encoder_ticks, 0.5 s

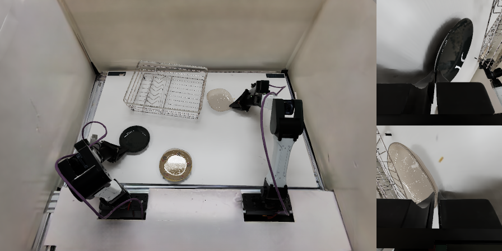R joints -3 132 87 -9 -36 39, 511 -215 14, 51 56 -65, -26 -62 -74, 4. L joints 41 81 20 0 44 -30, 244 340 19, 71 -31 -64, 52 -38 76, 5. Camera -172 21 943, 51 1 -86, 0 -100 -1
2015,3547,3032,1950,1635,2489,4,2513,2967,2272,2044,2545,1707,5

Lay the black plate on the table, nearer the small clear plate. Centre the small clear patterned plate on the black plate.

2000,3435,3064,1784,1639,2469,0,2514,2824,2400,1782,2528,1718,0
